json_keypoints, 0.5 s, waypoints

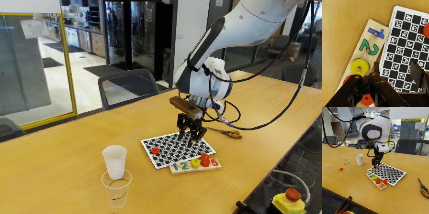R 502 -159 108, 11 21 -97, 98 -17 8, 52. Camera 105 450 593, 60 -68 -42, -74 -68 4
{"arm": {"points": [487.9, -185.0, 224.8, 466.1, -153.2, 105.6, 537.0, -165.7, 111.2]}}

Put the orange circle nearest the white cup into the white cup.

{"arm": {"points": [606.2, -168.5, 150.8, 584.6, -107.4, 43.7, 655.6, -117.3, 47.7]}}
